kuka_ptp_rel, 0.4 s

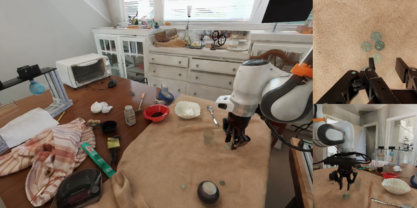R joints 4 4 -7 -162 -3 165 -42, 366 -17 46, 0 -1 -100, -66 75 0, 39. Camera 387 525 529, 45 -72 -52, -86 -52 -3

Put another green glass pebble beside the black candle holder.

GRIP(39.5)
